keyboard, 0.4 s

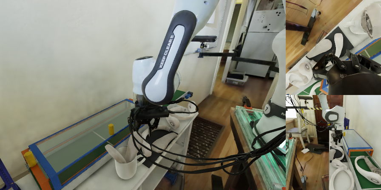R 6 431 503, 0 100 -1, -98 0 -18, 54. Camera 514, 0 42 91, 100 0 0

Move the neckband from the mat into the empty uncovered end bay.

> d1 f25 s1
